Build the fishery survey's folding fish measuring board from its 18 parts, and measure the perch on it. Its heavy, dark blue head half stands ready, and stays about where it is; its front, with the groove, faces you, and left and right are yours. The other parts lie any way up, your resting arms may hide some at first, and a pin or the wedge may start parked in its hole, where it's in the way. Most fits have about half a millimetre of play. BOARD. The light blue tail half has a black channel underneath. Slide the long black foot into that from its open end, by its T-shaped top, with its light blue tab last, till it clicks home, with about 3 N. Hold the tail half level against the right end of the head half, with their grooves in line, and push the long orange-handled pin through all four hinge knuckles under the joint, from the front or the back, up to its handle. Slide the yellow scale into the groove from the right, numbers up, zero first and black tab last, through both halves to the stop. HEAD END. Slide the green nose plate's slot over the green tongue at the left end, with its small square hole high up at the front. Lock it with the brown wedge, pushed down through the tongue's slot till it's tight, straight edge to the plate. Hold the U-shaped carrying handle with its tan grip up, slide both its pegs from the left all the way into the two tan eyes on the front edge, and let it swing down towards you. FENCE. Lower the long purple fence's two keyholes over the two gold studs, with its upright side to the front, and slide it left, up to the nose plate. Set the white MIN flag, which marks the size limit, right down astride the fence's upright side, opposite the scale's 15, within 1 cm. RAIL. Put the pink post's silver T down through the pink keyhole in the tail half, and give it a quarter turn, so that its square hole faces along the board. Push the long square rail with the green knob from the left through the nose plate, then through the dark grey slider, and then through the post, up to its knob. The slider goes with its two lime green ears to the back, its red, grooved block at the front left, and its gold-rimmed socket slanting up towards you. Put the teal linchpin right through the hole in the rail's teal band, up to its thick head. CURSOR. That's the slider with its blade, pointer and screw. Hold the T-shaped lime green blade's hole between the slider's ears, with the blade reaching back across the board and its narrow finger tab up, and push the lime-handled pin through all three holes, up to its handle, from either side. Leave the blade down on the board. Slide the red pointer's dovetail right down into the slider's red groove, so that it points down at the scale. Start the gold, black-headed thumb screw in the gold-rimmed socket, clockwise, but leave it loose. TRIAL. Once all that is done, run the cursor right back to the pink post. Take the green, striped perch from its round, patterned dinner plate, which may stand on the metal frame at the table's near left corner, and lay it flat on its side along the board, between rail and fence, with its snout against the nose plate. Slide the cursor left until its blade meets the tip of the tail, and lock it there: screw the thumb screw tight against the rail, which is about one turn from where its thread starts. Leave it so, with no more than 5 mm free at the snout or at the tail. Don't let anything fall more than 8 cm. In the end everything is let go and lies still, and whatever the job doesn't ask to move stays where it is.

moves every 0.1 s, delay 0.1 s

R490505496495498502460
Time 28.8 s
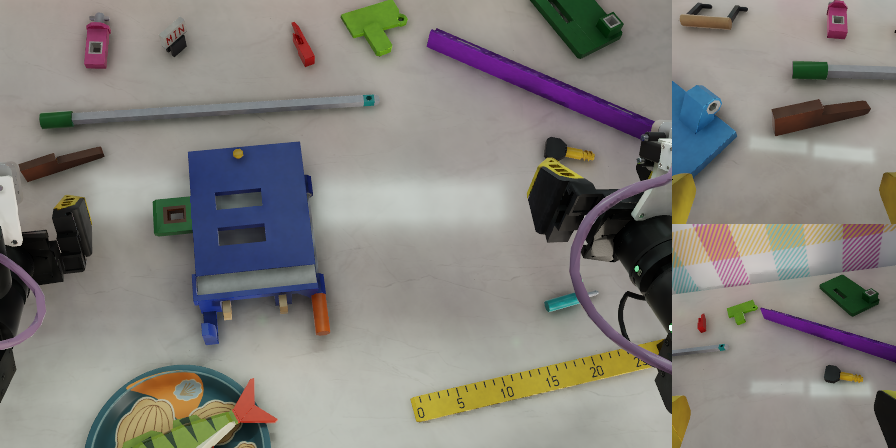C566 R566666342480538590597521513093 L423703346490548587599498513094

R480509493490496503460
R469514489483495505461
R463514487479494505480
R463514486477496504490
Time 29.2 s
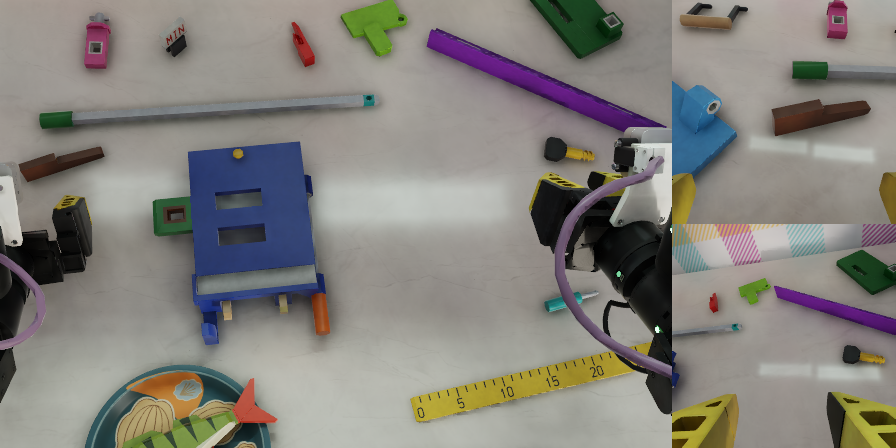C566 R559670339474547584596524516039 L423703346490548587599498513094

R465518483475497503500
R465522481474499501500
R466523480473499499500
R479516486481501499500
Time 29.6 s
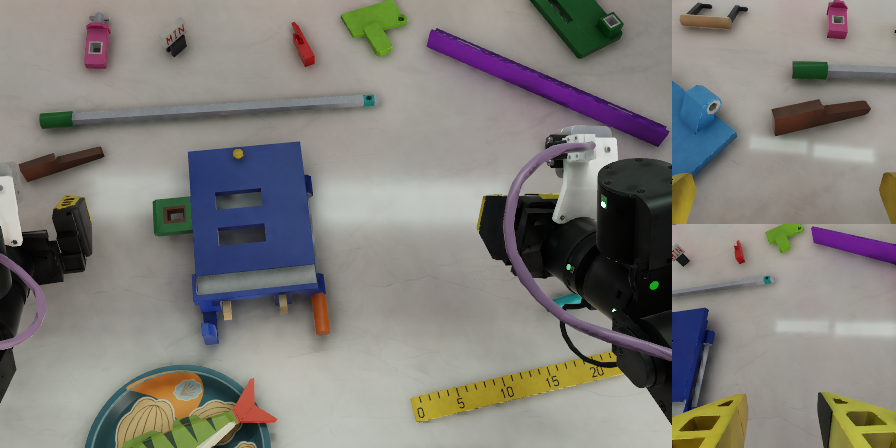C566 R545675335466564569594531518035 L423703346490548587599498513094

R480514486481502497500
R477515485481502495500
R478511488484501496500
R478513486483501494500
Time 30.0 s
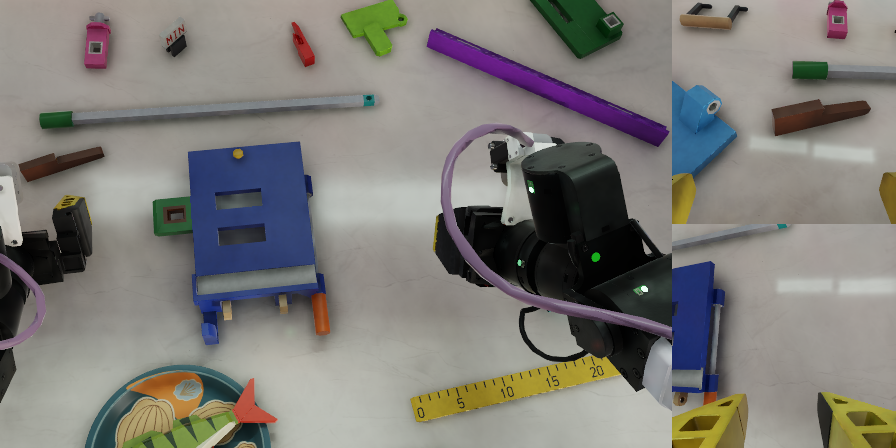C566 R535680330466577554594531515035 L423703346490548587599498513094

R478515484482501492500
R479512487485501493500
R477514484484500491500
R478516482483501489500
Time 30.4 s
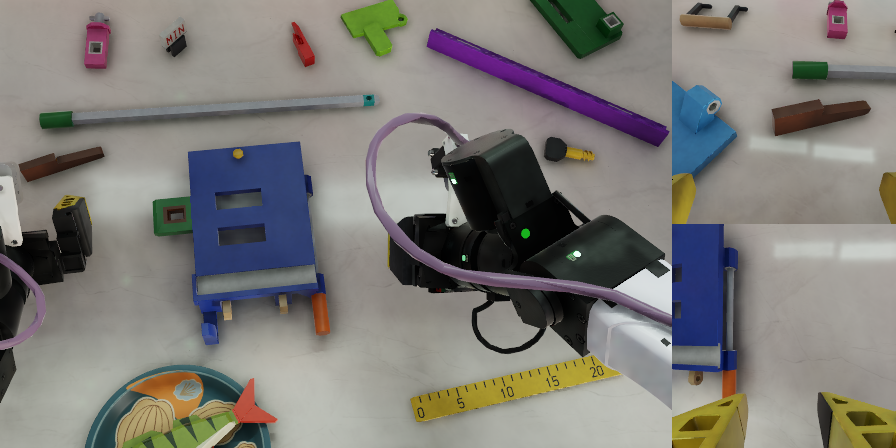C566 R526684327468586540595529513035 L423703346490548587599498513094

R480513485485501490500
R479515483485501488500
R481516482485501486500
R482514484486501486500
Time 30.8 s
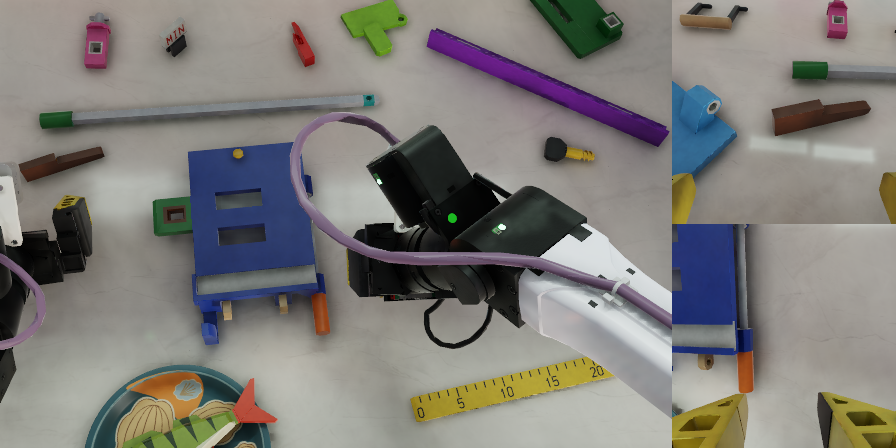C566 R517688323475593527597523512034 L423703346490548587599498513094

R486514483488501486500
R492512484489501486500
R494510485490501486500
R495510486491501487500
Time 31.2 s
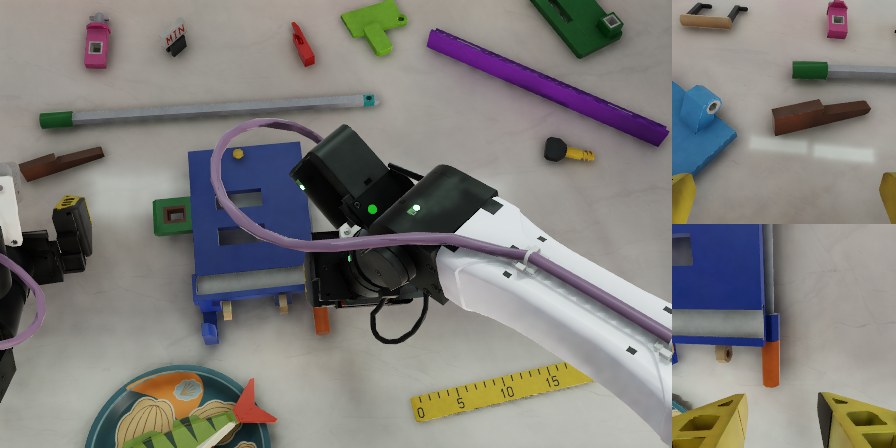C566 R508692321482597518598516512034 L423703346490548587599498513094

R500508487493501488500
R502507488494501489500
R503506489495501489500
R502506490495501490500
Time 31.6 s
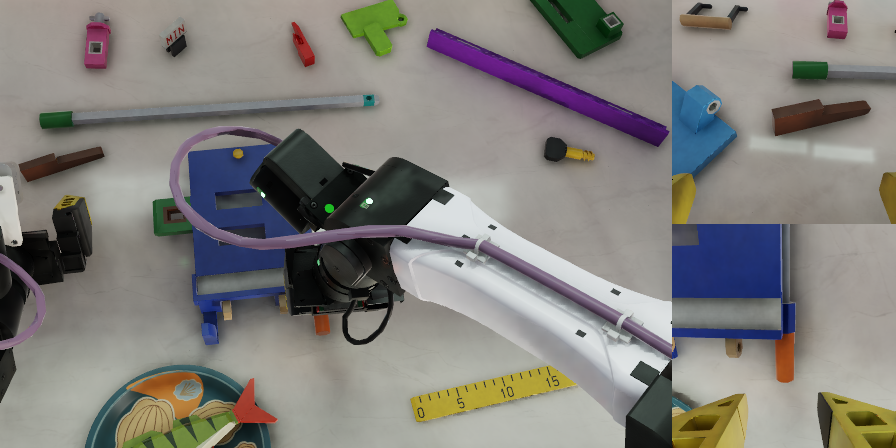C566 R505693319488598513599510512034 L423703346490548587599498513094

R502506490495501490500
R502506490495501490500
R503506491496500490500
R505505491496500491500
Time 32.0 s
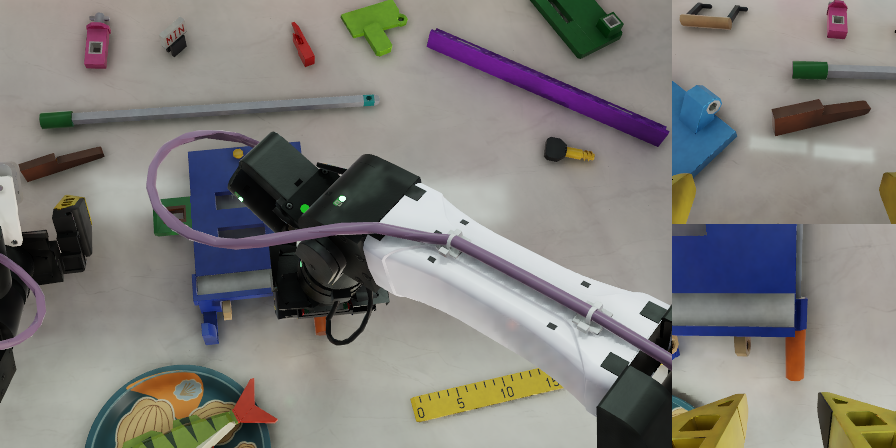C566 R502694318491599510599507512034 L423703346490548587599498513094

R508504492497501492500
R510503493497501492500
R509502494498501493500
R509502494498501493500
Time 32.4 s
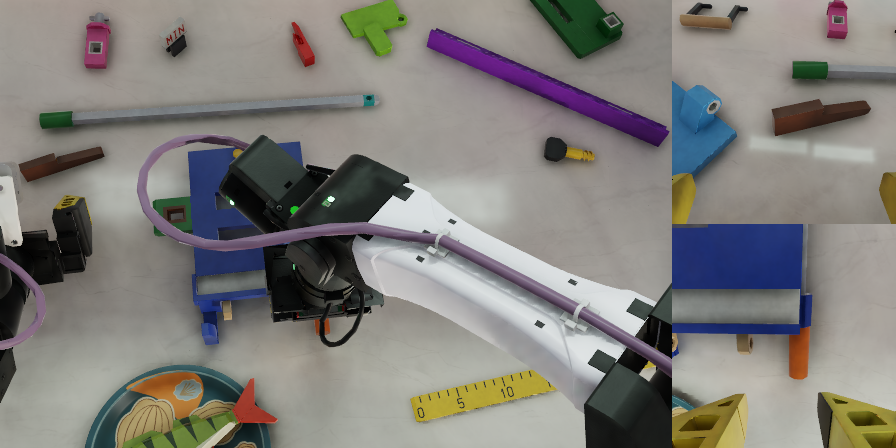C566 R502695317493599509599506512034 L423703346490548587599498513094

R508502494498501493500
R507502494498500494500
R506502495498500496500
R505502497499500497500
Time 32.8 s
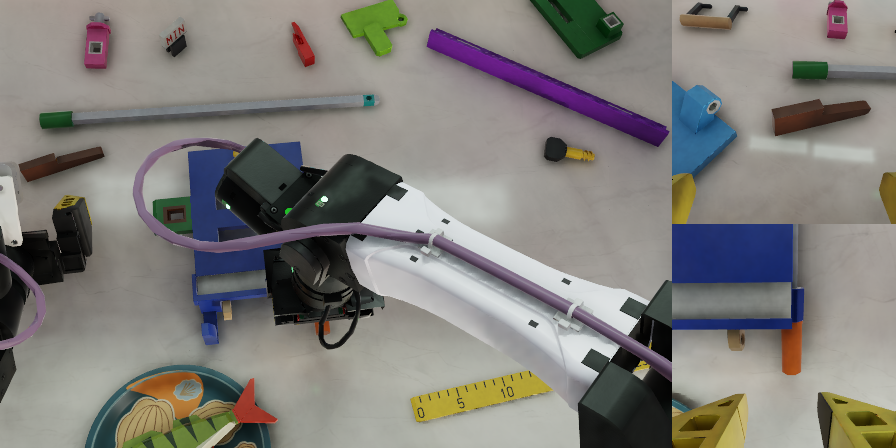C566 R503695316497600508599502512034 L423703346490548587599498513094

R503501499
hold
hold
hold
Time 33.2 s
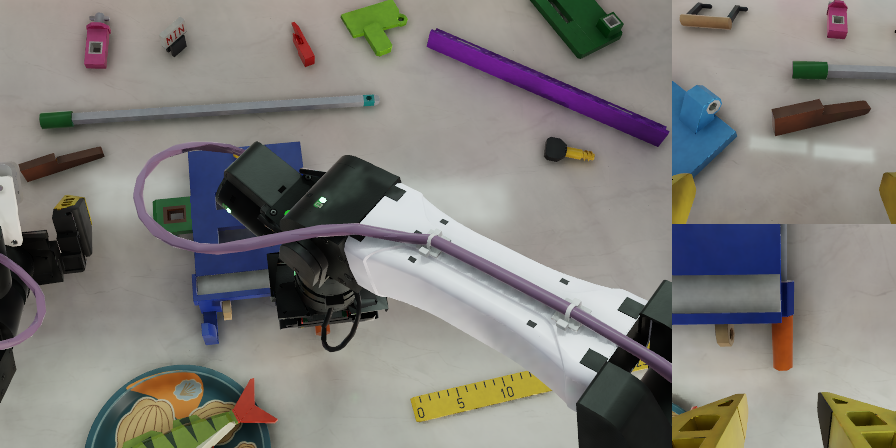C566 R504695316499600508599500512034 L423703346490548587599498513094

hold
R499507501
R500514502
R500520503
R500524503
R499525504
R498524506
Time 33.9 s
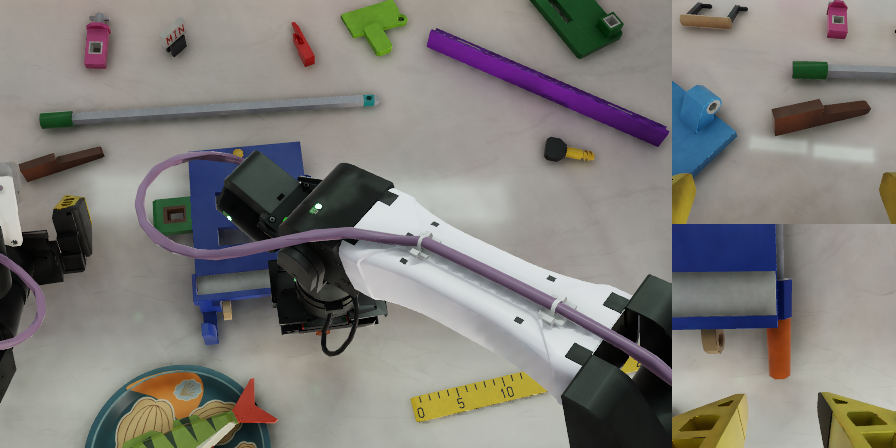C566 R505700315501600506599498512034 L423703346490548587599498513094

R497517506501501503500
R497516506501501503500
R498515506501501503500
R499516505
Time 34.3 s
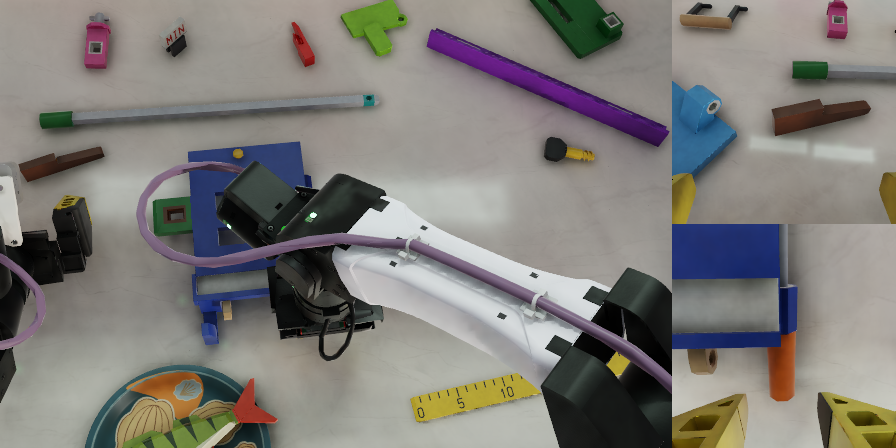C566 R504704316501600506599498512034 L423703346490548587599498513094

R500515504
R499514504
R499514504
R499515504
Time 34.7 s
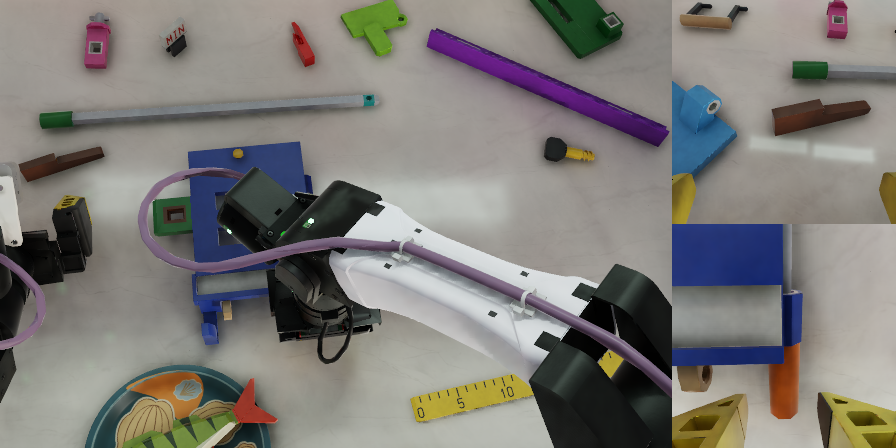C566 R504707316501600507599498512034 L423703346490548587599498513094

R500514503
R500511503
R500508503
R500506503
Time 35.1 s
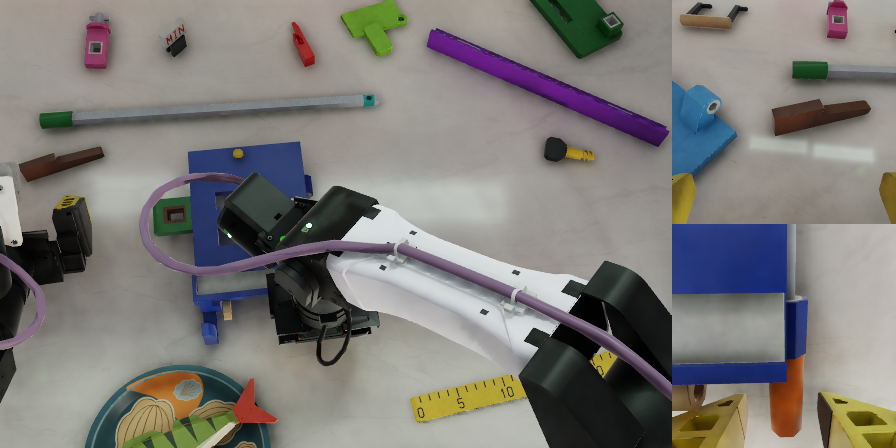C566 R504709316501600507599498512034 L423703346490548587599498513094

R500506503
R500505503
R499502503
R499501503
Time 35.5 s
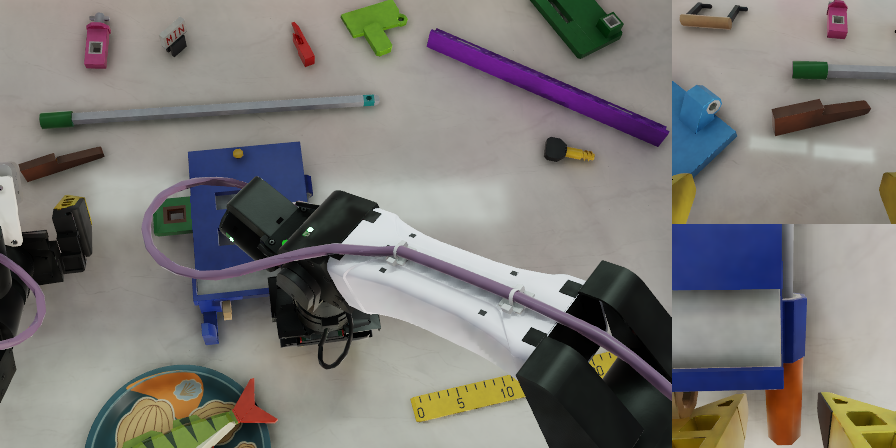C566 R504711316501600506599499512034 L423703346490548587599498513094

R499500503
R499500503
R499500503
R499500503
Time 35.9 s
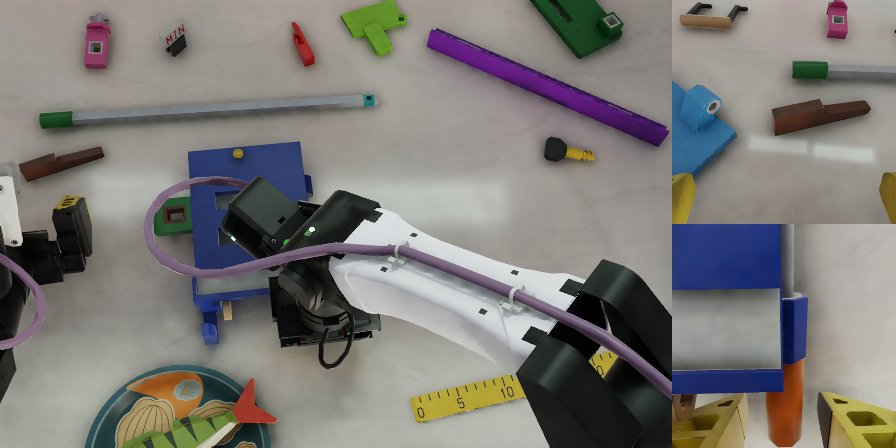C566 R504711315500600505599500511034 L423703346490548587599498513094

R499500503
R499500503
R499499503
R499499503
R499499503502500500495
R500500503502500500495
R500499503502500500495
R501499503502500499495
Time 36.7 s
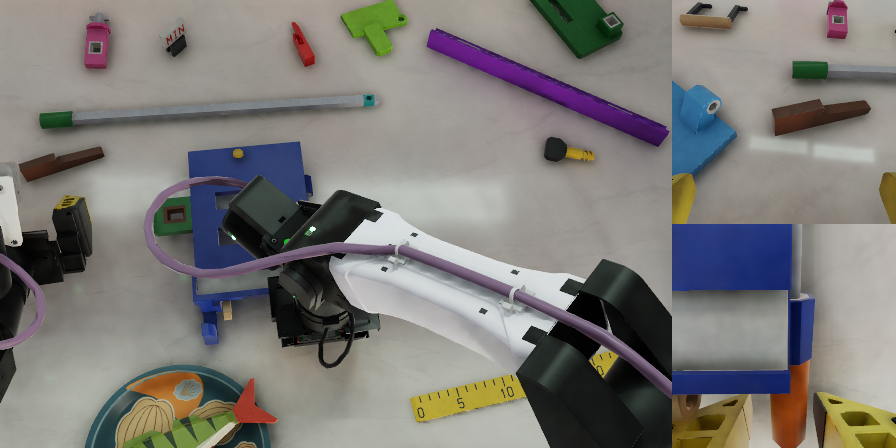C566 R504711315499600505599501512030 L423703346490548587599498513094

R502499503502500499495
R502499503502501499495
R502499502502501499495
R502499502501501499495
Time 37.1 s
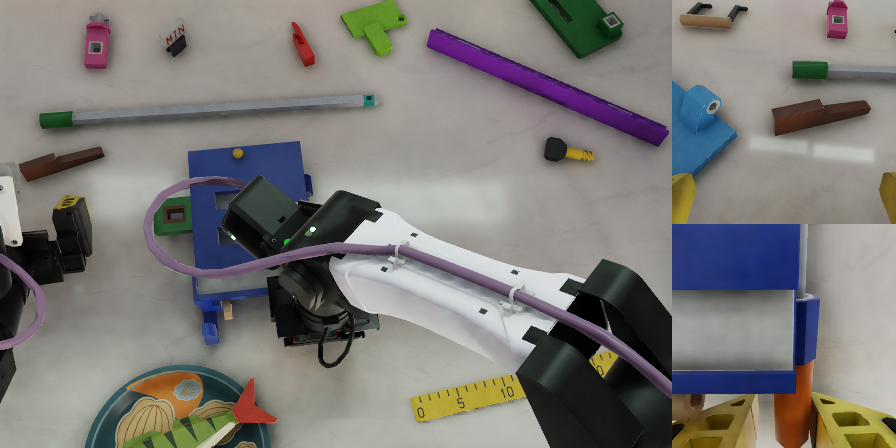C566 R504711316498600505599501513023 L423703346490548587599498513094

R502499502501501499495
R501499502501501499495
R500499502501501500495
R500499501501501500495
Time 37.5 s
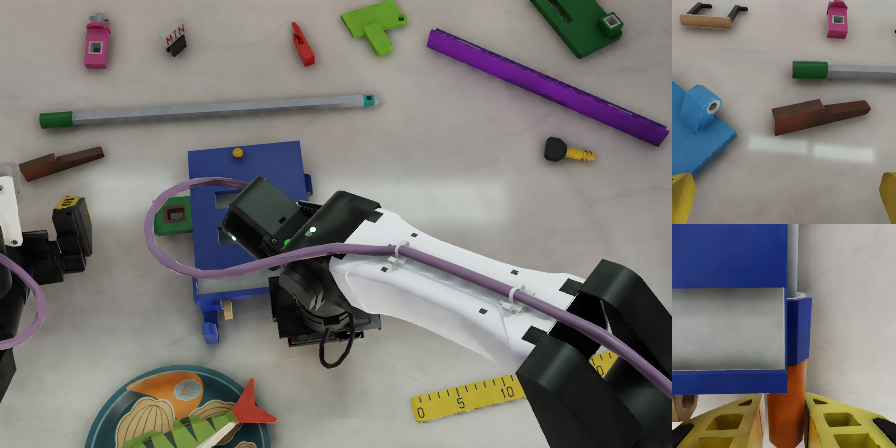C566 R504711316500600506599500513017 L423703346490548587599498513094

R499499501501500500495
R498499501500500501495
R498499501500500501495
R498499501500500501508
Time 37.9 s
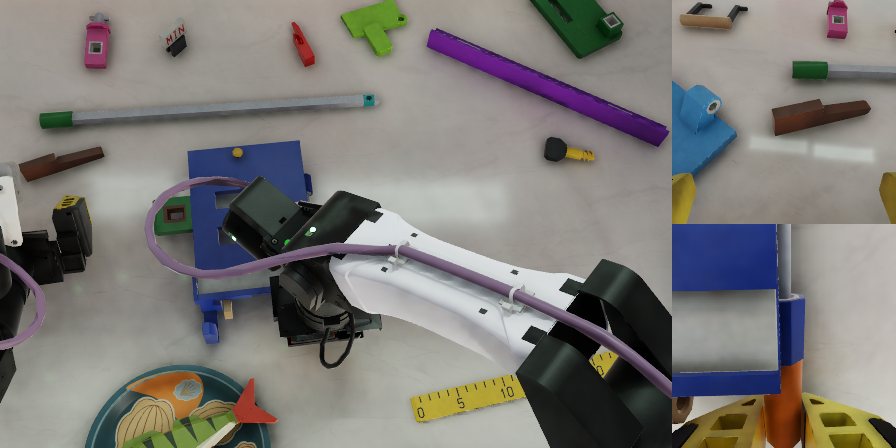C566 R505711316500600506599499512015 L423703346490548587599498513094

R498499501
R498499501
R498499501
R498499501
R498499500
R498499500
R498499500
R498499501
R498499500
R498499500
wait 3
R498498495
R497497490501499501500
R497497485
R498498481
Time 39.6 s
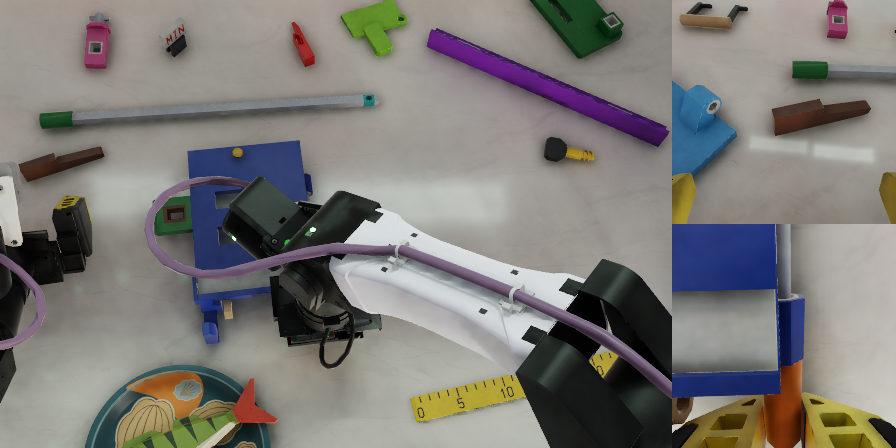C566 R505711316500600507599499511015 L423703346490548587599498513094

R500498482
R501497479
R501497475
R501498473497499500500
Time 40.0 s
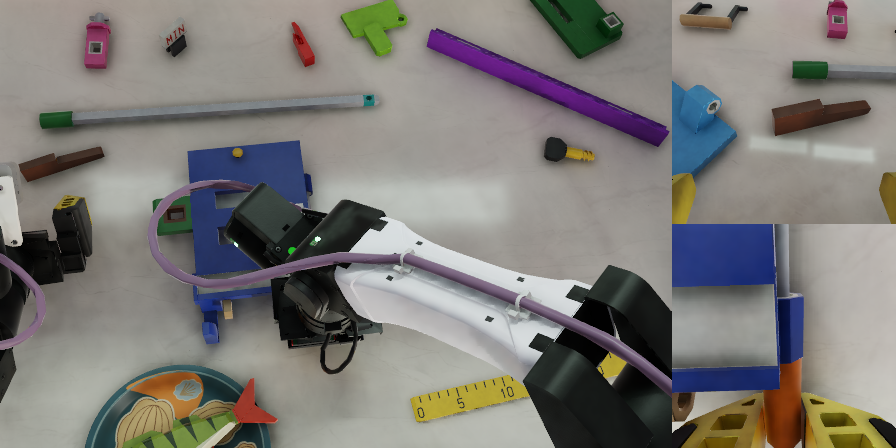C566 R504711316499599510599500511015 L423703346490548587599498513094

R502498470496499500500
R502498467495499499500
R503498464494498499500
R503498463492498499500
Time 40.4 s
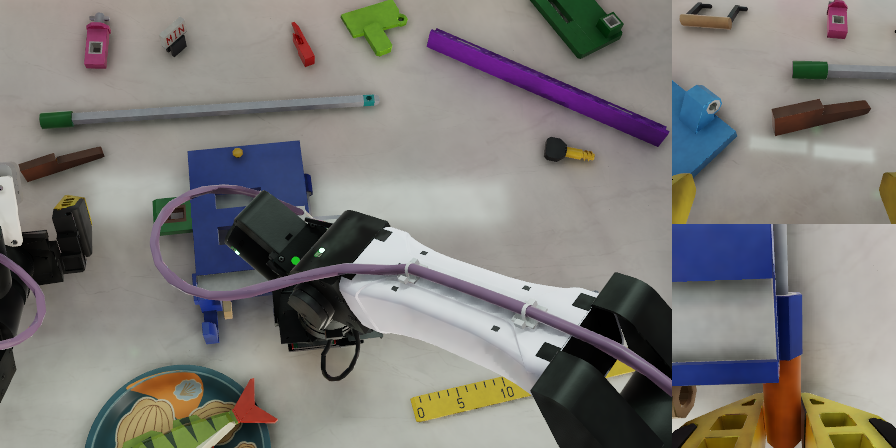C566 R504711316498599514600501510015 L423703346490548587599498513094

R504498464491498498500
R504498465491498498500
R504498466491497498500
R504498466491497498500
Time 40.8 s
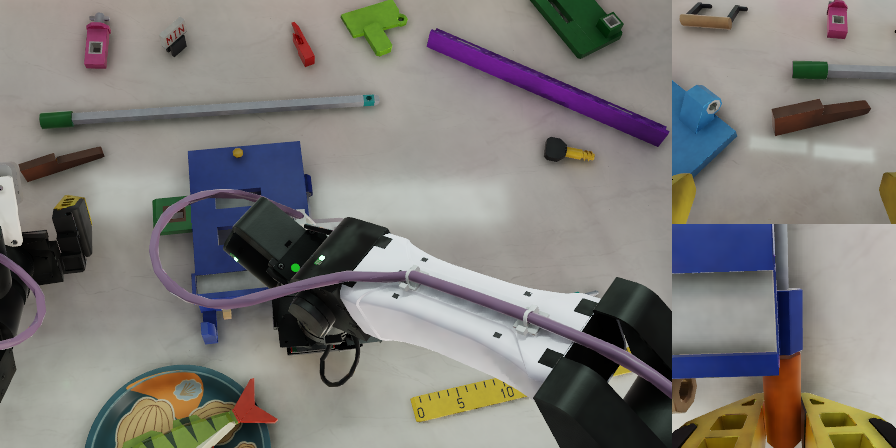C566 R504711315497599515600501509015 L423703346490548587599498513094

R504498465491497498500
R504498470491498498500
R504498477492498498500
R504498484493498499500
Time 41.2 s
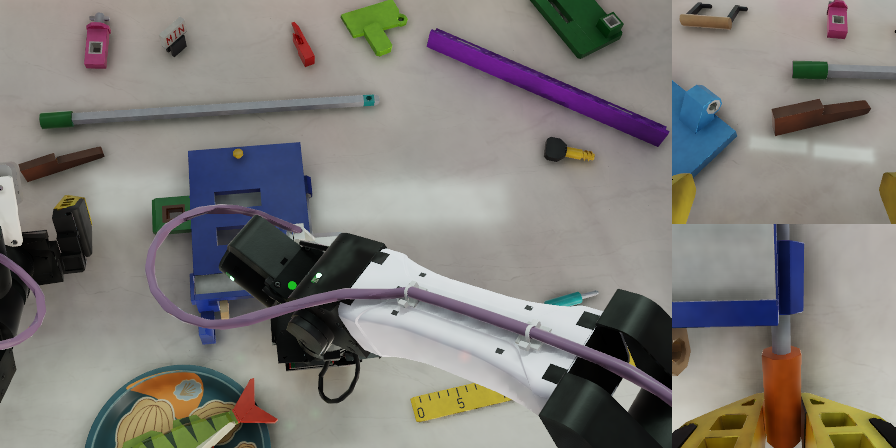C566 R504711311498599514600501509015 L423703346490548587599498513094

R505498488494497499500
R505499492496498499500
R504499495498498498500
R504499496498498498500
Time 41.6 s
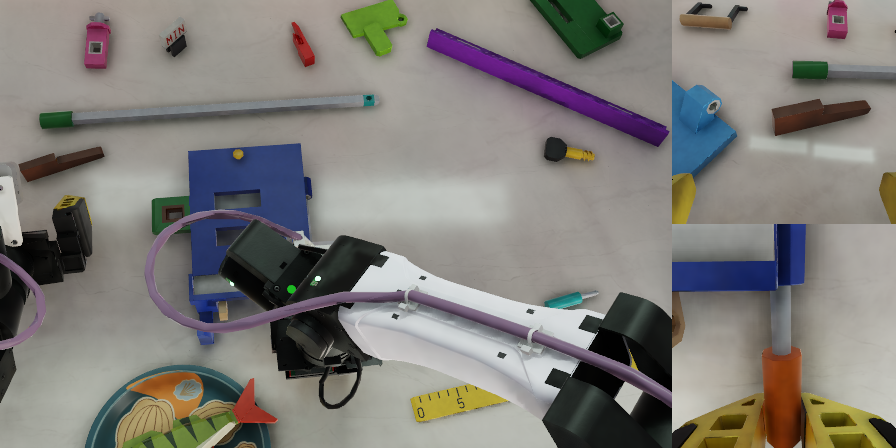C566 R504711308498599510600502509015 L423703346490548587599498513094

R505500496498498498500
R505500496498498498500
R505500497
R504500497
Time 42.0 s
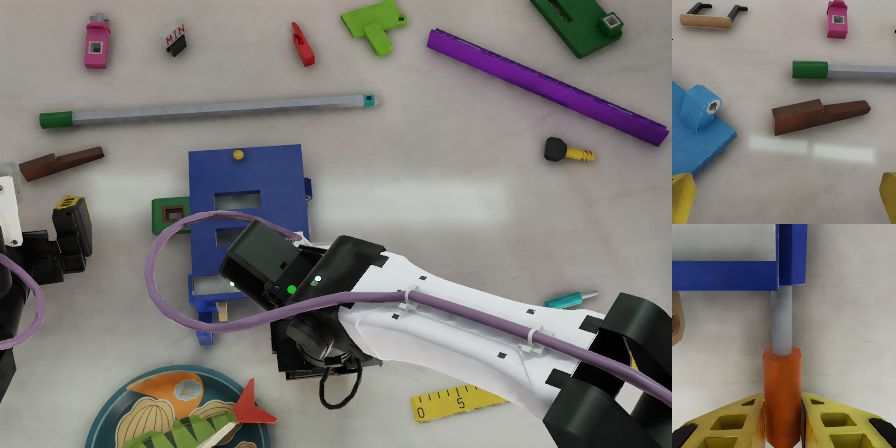C566 R504711308497599510599502510015 L423703346490548587599498513094

R504500497
R504500498
R503500499
R503500499
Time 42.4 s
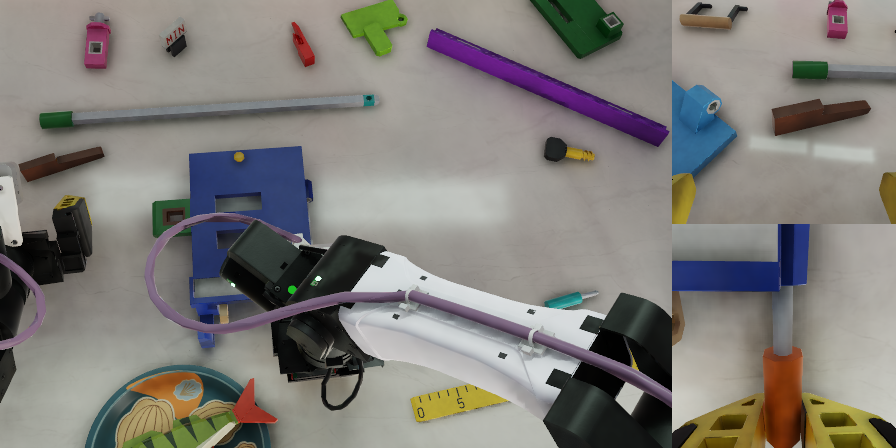C566 R504711308498600509599501511015 L423703346490548587599498513094

R502500500
hold
hold
hold
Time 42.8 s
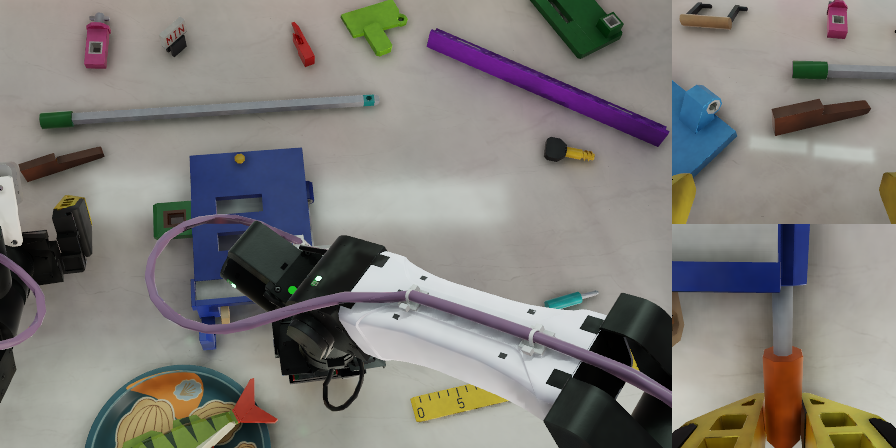C566 R505711307499600508599500512015 L423703346490548587599498513094

hold
R499501497
R499503493
R499503493
R499503490
R499503490
R499503489
R498503489
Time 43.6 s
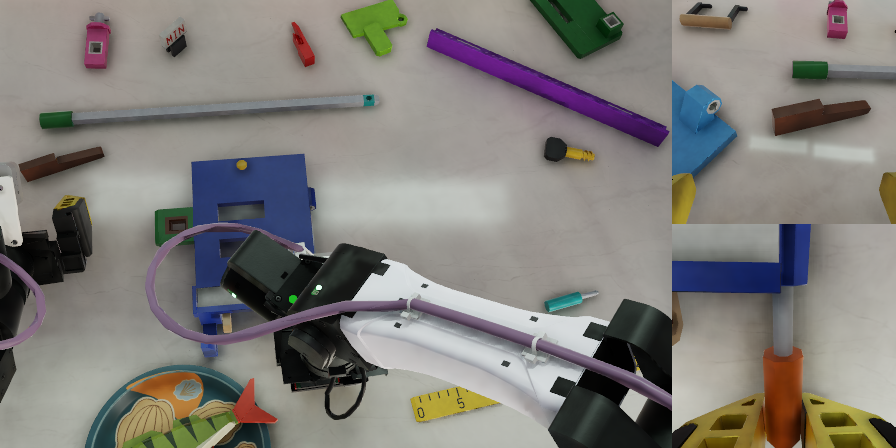C566 R506711305499600507599500512015 L423703346490548587599498513094

R498503489
R497503490
R497503493
R496503496
